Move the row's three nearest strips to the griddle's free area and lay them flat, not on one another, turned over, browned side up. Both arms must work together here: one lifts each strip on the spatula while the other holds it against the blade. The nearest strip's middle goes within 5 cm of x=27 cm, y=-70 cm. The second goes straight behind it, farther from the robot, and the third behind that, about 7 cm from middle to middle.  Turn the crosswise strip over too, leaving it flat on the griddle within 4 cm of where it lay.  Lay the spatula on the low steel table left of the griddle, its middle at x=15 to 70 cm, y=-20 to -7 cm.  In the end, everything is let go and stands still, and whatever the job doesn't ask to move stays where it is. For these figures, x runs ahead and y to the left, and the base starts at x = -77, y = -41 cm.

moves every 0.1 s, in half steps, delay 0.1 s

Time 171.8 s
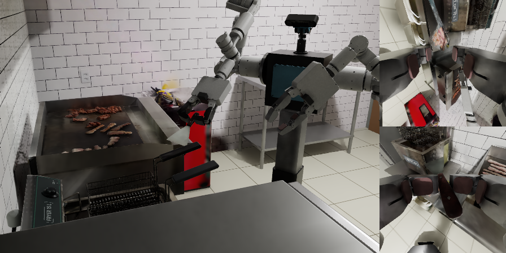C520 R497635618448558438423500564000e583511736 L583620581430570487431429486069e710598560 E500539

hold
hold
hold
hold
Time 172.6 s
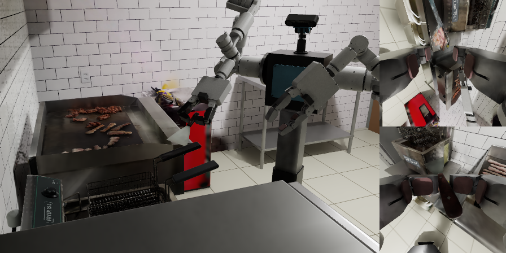C520 R498635617448558437423500564000e583511736 L583620581430570487431429486071e710598560 E500539

hold
hold
hold
hold
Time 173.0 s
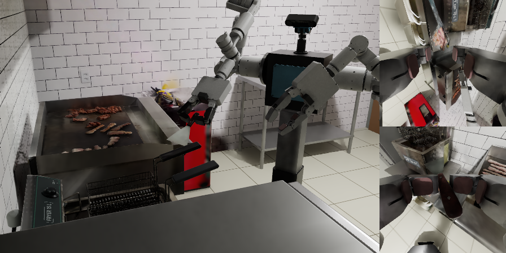C520 R498635617448558437423500564000e583511736 L583620581430570487431429486069e710598560 E500539

hold
hold
hold
hold
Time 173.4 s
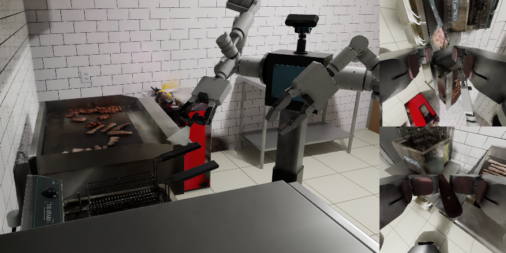C520 R498635617448558437423500564000e583511736 L583620581430570487431429486070e710598560 E500539

hold
hold
hold
hold
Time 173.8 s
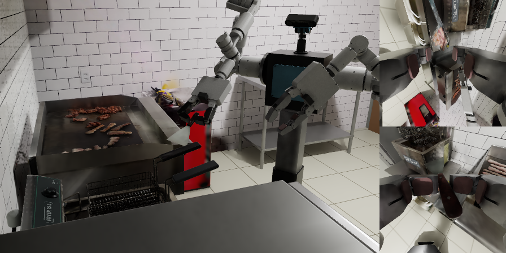C520 R498635617448558437423500564000e583511736 L583620581430570487431429486071e710598560 E500539

hold
hold
hold
hold
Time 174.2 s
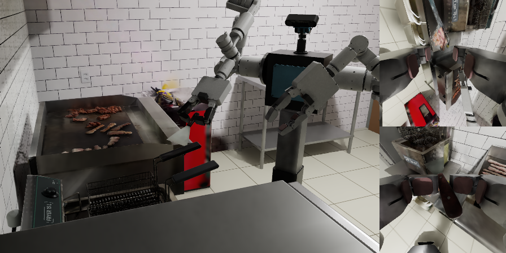C520 R498635617448558437423500564000e583511736 L583620581430570487431429486072e710598560 E500539

hold
hold
hold
hold
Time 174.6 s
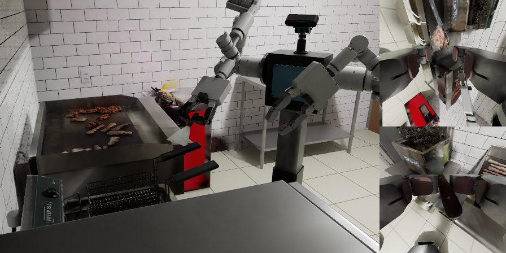C520 R498635617448558437423500564000e583511736 L583620581430570487431429486071e710598560 E500539

hold
hold
hold
hold
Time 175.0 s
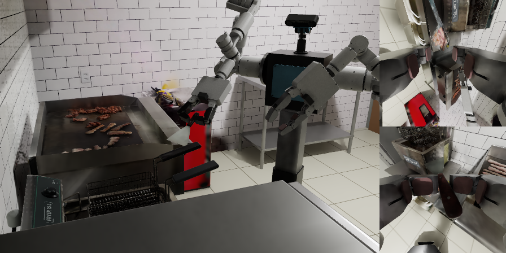C520 R498635617448558437423500564000e583511736 L583620581430570487431429486069e710598560 E500539

hold
hold
hold
hold
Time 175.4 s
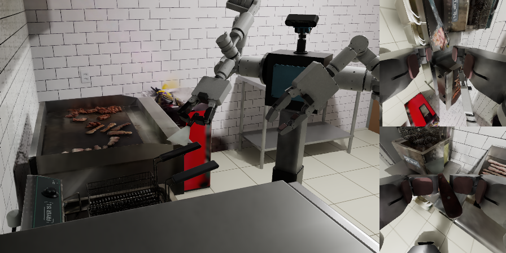C520 R498635617448558437423500564000e583511736 L583620581430570487431429486070e710598560 E500539

hold
hold
hold
hold
